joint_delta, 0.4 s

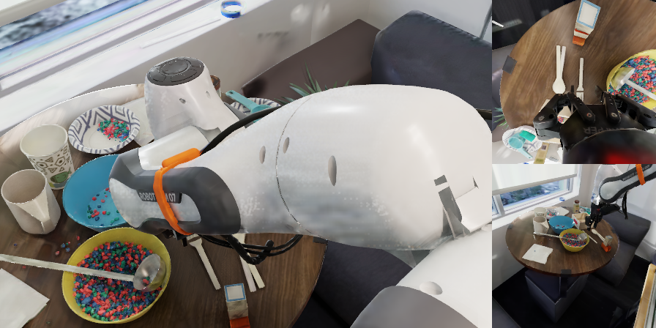R joints 5 8 -10 -122 1 131 7, 560 -47 79, 0 0 -100, 24 97 0, 54. Camera 130 184 787, 53 -41 -74, -63 -78 -2

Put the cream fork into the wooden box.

R501500499501500497500497
